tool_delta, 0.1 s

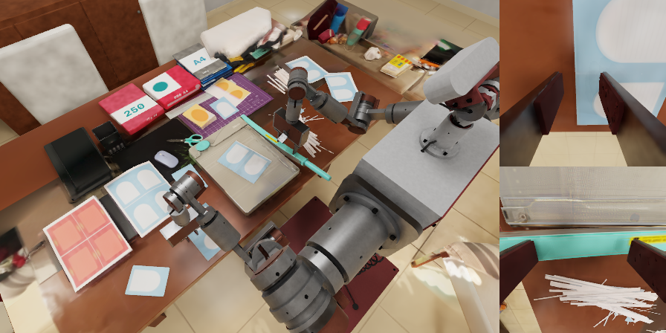R 167 942 713, 1 100 -1, -67 1 74, 84. L -210 989 329, 0 100 1, 74 0 67, 32. Camera 1043, 0 84 54, 100 -1 0

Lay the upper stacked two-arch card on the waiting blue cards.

R499488526500499501500 L497497502500499499501
